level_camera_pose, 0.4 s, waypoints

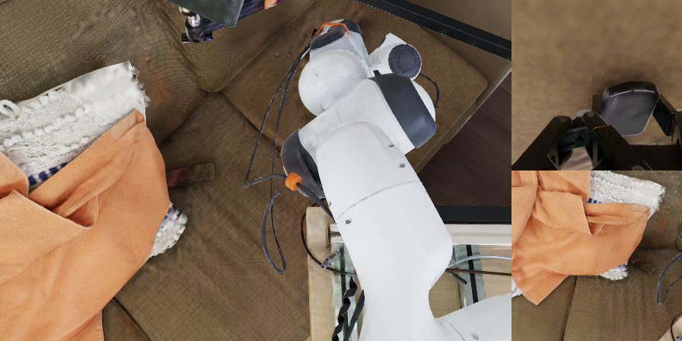R 253 1257 714, -9 92 38, -97 0 -23, 54. Camera 1424, 0 93 36, 100 0 0
R563814429491592538403500477054

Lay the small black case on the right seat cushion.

R563814429492592538403501477014
